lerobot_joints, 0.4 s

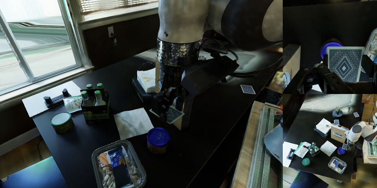R joints 56 -16 -26 -157 -13 141 58, 329 202 235, 1 -2 -100, 25 97 -2, 62. Camera 193 510 545, 50 -64 -59, -80 -60 -4
{"j1.pos": 56.4, "j2.pos": -16.1, "j3.pos": -25.7, "j4.pos": -156.8, "j5.pos": -13.5, "j6.pos": 140.5, "j7.pos": 57.9, "grip.pos": 70}

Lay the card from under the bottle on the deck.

{"j1.pos": 43.3, "j2.pos": -35.7, "j3.pos": -26.7, "j4.pos": -155.0, "j5.pos": -17.7, "j6.pos": 120.5, "j7.pos": 60.9, "grip.pos": 70}
